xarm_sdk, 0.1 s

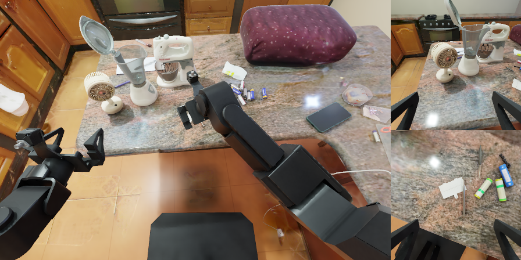R 539 16 92, 37 20 -91, 46 -89 -1, 99. L 427 315 177, 98 -4 -21, -4 -100 0, 99. Base. Camera 217 26 553, 49 1 -87, -1 -100 -1
right.set_servo_cartesian([539.2, 15.6, 91.8, -179.6, -24.8, 27.3])
right.set_gripper_position(841)
left.set_servo_cartesian([427.0, 315.5, 176.9, 178.9, -77.8, -0.9])
left.set_gripper_position(840)
base.move(0.0, 0.0, 0.0)

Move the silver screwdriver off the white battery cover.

right.set_servo_cartesian([540.7, 16.1, 91.7, -179.7, -25.3, 27.3])
right.set_gripper_position(840)
left.set_servo_cartesian([427.1, 315.0, 177.9, 178.6, -78.1, -0.7])
